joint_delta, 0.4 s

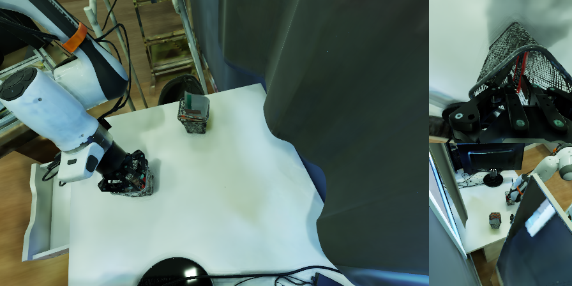R joints 43 37 -10 -126 58 185 -27, 552 221 75, 38 5 -92, -8 100 2, 18. Camera 801 272 628, -32 31 -89, 69 73 1

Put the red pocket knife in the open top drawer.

R568465430469491463523482
